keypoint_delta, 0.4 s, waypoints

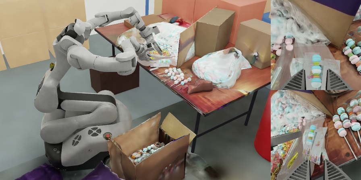R 109 923 1768, 42 64 64, 21 62 -76, 25. L 200 955 1927, 59 80 0, 0 0 -100, 41. Camera 1674, 0 56 83, 100 0 0

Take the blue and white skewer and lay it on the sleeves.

done
